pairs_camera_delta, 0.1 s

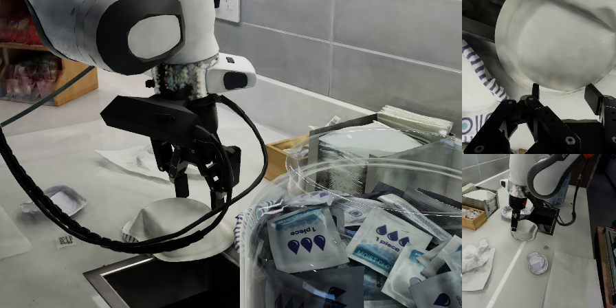R -44 65 866, 8 89 46, -80 -22 56, 61. Camera 406, 0 -93 -36

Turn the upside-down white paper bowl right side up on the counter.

position x=-1 y=+0 z=-1 rotation rx=-0.1 ry=-0.1 rz=+0.0 grip=+1
